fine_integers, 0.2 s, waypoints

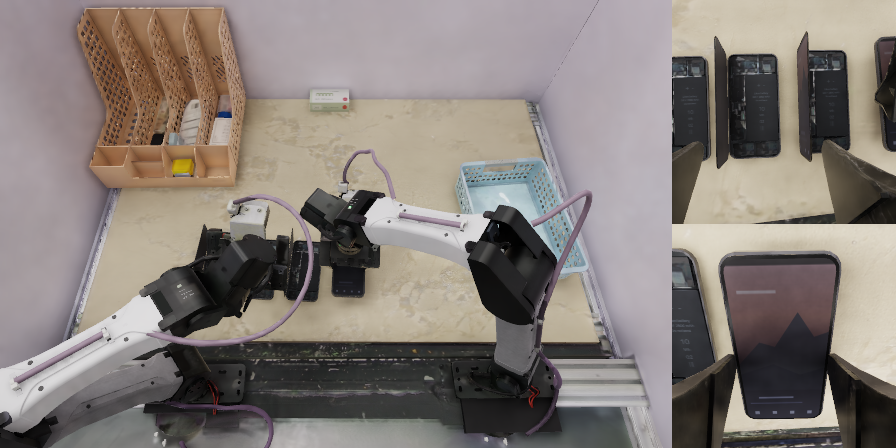R 238 -6 51, 31 -4 -95, -7 -100 2, 70. L 202 175 149, 77 -9 -63, -12 -99 0, 88. Camera -111 33 859, 48 -1 -88, -2 -100 1
23831,-552,5107,30721,-1039,4970,6962,20195,17477,14851,27880,-1672,13331,8772

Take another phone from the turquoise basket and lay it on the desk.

23097,-1150,2198,30490,-1591,4598,2840,20188,17486,14843,27911,-1633,13343,8804
